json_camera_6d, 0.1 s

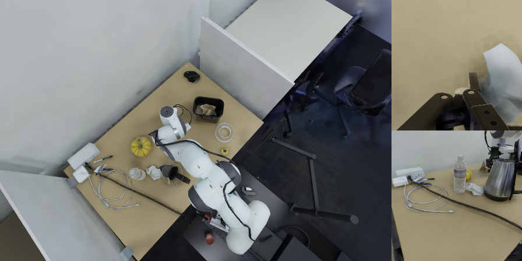R -150 2 1317, -1 29 96, -76 62 -20, 39. Camera 1300, -1 -30 -95
{"arm": {"position": [-0.150, 0.002, 1.317], "rotation": [0.650, 0.728, -0.217, -0.760, 0.619, -0.199], "gripper": 0.039}}

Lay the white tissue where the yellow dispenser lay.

{"arm": {"position": [-0.160, 0.002, 1.326], "rotation": [0.625, 0.743, -0.241, -0.781, 0.597, -0.183], "gripper": 0.001}}
